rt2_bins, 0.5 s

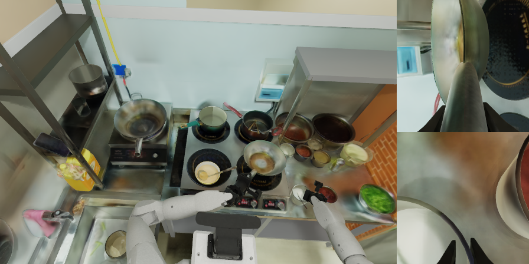R 567 -620 -93, 51 -22 -83, -40 -92 0, 13. L 518 -170 189, 75 -54 -38, -37 14 -92, 31. Camera -42 76 1209, 64 3 -77, 7 -100 2

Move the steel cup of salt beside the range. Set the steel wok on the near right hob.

0 130 130 158 129 127 129 163 127 130 83 128 130 129 255
